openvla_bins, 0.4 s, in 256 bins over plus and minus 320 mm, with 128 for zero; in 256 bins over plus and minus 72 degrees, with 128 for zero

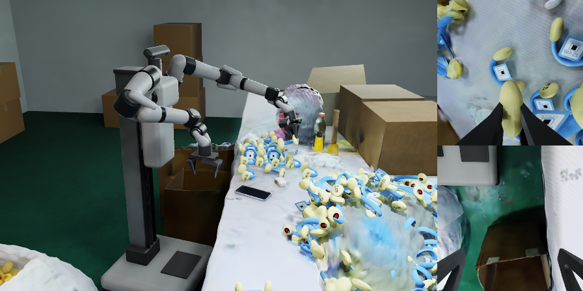R -59 118 1675, -2 93 37, 94 14 -30, 89. L 372 -36 1927, 24 97 9, -82 16 54, 13. Camera 820, 0 -94 -34

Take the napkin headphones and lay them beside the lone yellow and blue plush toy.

128 128 128 128 128 128 253 103 135 90 119 111 155 19
